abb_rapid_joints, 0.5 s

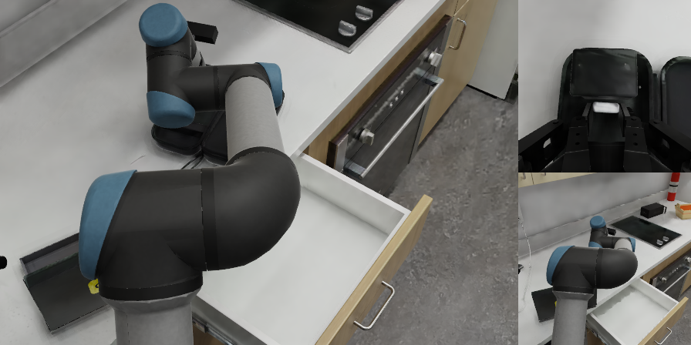R joints -177 -44 65 -135 -99 19, 857 140 35, 40 -13 -91, -31 -95 0, 30. Camera -118 38 952, 64 -1 -77, -2 -100 0
MoveAbsJ [-177.2,-43.7,64.8,-134.7,-98.6,18.8], vmax, fine, tool0;
g_MoveTo 29.8;

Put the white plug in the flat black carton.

MoveAbsJ [-176.1,-50.1,62.7,-126.1,-99.0,19.8], vmax, fine, tool0;
g_MoveTo 0.0;
